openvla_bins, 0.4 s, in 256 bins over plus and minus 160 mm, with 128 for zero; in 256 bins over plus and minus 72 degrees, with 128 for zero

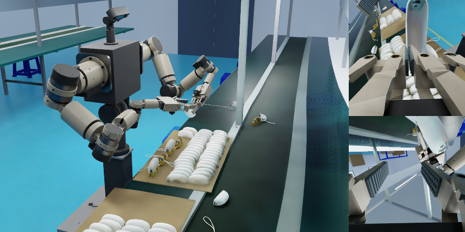R 75 -59 1876, 78 -2 62, -56 -44 70, 52. L 96 -26 1968, -40 72 -57, -75 10 65, 2. Camera 861, 0 -94 -34

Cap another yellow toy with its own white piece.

91 144 150 92 113 93 174 128 128 128 128 128 128 0
